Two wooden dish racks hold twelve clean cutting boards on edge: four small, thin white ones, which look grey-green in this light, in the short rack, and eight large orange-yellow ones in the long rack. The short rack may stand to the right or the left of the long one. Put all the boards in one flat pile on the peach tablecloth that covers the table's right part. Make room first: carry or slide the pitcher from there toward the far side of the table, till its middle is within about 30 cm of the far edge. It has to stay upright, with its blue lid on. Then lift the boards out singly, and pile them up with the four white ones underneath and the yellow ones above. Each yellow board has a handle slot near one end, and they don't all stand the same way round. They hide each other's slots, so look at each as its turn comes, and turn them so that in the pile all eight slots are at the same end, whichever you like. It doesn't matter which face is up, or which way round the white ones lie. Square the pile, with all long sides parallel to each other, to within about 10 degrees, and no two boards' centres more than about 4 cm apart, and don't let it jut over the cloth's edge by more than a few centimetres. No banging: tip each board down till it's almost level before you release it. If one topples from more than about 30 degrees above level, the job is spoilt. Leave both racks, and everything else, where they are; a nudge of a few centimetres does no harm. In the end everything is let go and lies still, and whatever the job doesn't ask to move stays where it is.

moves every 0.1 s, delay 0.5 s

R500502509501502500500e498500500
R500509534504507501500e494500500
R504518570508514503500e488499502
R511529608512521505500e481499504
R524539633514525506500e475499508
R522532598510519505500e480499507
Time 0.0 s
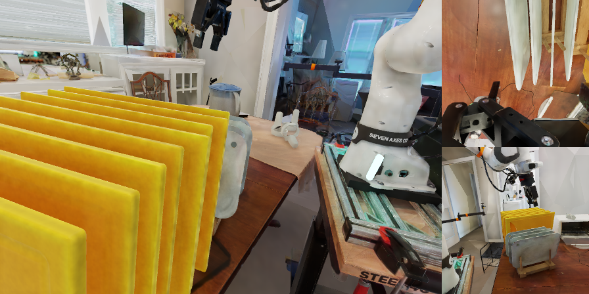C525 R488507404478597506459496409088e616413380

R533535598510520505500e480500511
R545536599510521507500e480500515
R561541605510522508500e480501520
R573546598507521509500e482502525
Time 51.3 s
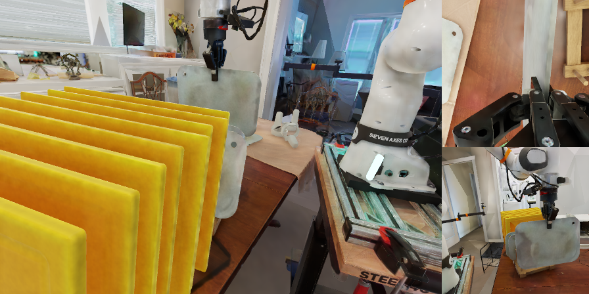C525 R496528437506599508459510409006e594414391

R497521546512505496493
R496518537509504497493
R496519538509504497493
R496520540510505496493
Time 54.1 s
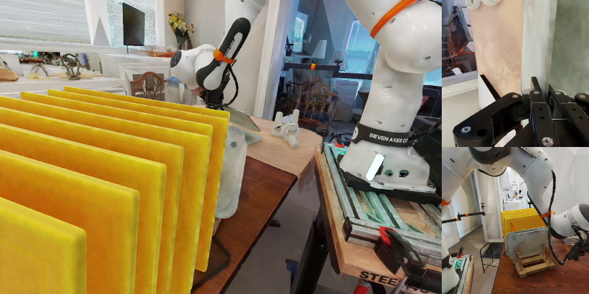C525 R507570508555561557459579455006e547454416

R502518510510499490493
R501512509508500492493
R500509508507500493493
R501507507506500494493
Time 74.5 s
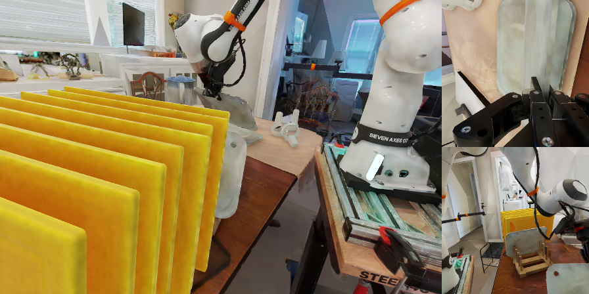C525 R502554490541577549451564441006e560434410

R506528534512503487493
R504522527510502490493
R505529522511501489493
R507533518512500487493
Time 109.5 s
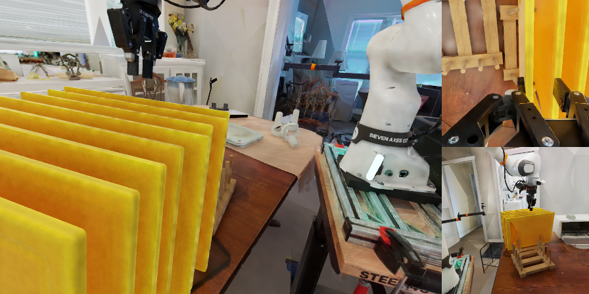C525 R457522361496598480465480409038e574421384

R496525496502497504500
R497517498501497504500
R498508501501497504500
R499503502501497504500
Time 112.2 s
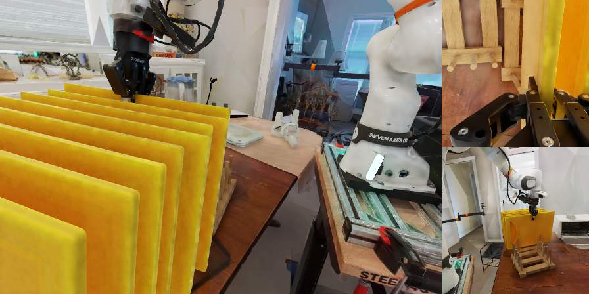C525 R453537360495598481469480407013e566425385

R503440507
R502454505
R502464503
R501467502
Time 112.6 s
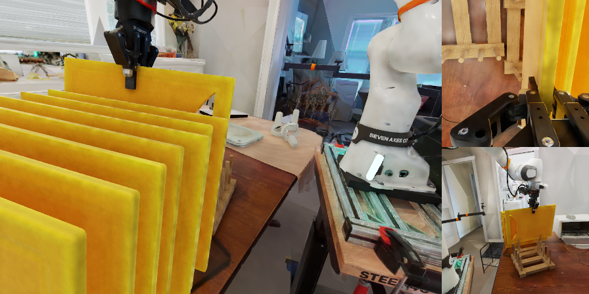C525 R454524363494598481470480407013e572422385

R501467502
R501469502
R502476500
R503487497
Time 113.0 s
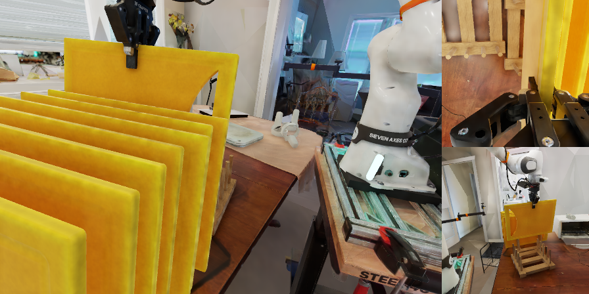C525 R455516365494598482470481407013e575420385

R503498495
R501505495
R500507495
R498507495
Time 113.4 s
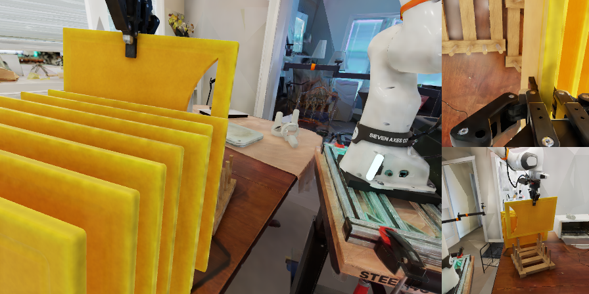C525 R455508367493598482470481407013e577420385

R498506496
R498504497
R497502499
R497500500
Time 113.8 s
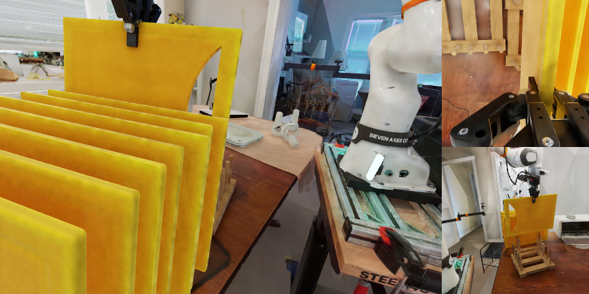C525 R456506366494598481469480407013e578419385

R497499501
R497498501
R497499500
R498499500
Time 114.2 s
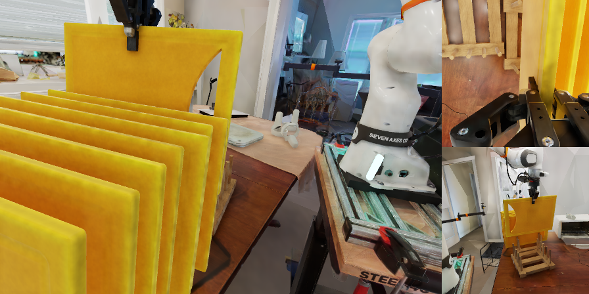C525 R456508365495598481469480407013e577419385

hold
hold
hold
hold
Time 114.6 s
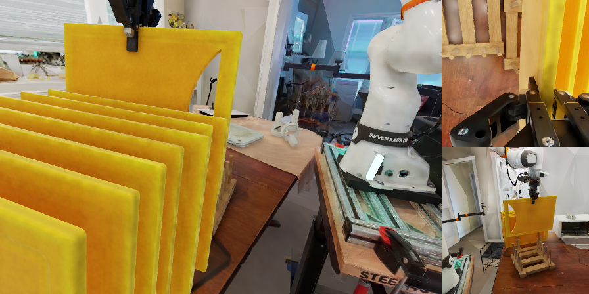C525 R456508365495598481469480407013e577419385

R504497515504501498490
R509494529508502497490
R513491543512503496490
R514490541512502495490
R518488543513502494490
R520488545513502493490
R521488549515503493490
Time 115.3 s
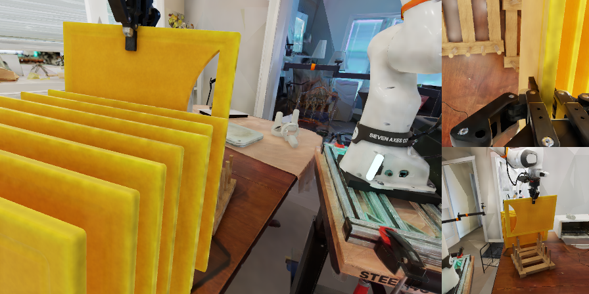C525 R455508366494598481468480407013e577419385

R519489543513502493490
R519491545513502493490
R520493548514502493490
R521495553515503492490
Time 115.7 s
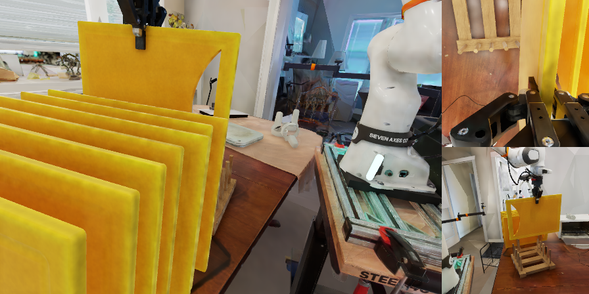C525 R458506379496600492464491407013e579419386

R519495546513502493490
R520497547513503493490
R520500549513503493490
R522502553514503492490
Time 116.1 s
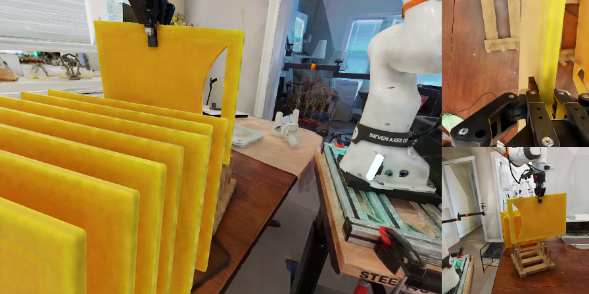C525 R461505390500600502462502408013e580418387

R520503546512502493490
R521507547512502492490
R521510548513502492490
R522513552514502491490
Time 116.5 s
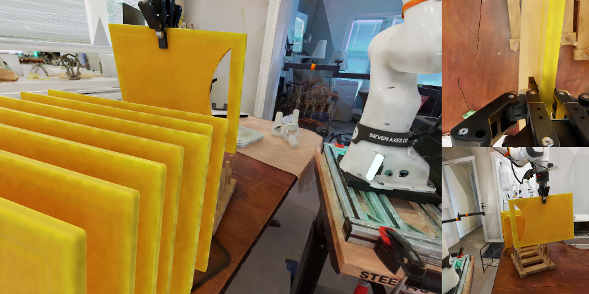C525 R464505402505599511458512410013e580418388

R520511545512502492490
R519513546512502492490
R519514547512502492490
R520516551512502492490
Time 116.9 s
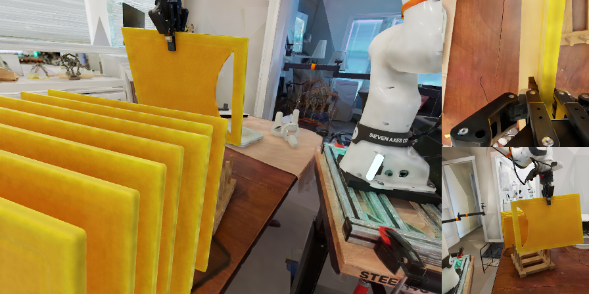C525 R468507413509598519456521413013e580419389

R517513544511501493490
R517514546511501493490
R516516547512501493490
R516518551512501493490
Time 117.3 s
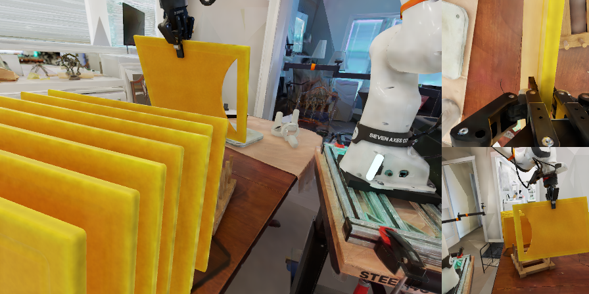C525 R472511424514596526454529416013e578419390

R513515544511501493490
R514516545511501493490
R514517547511501493490
R515518551512501493490
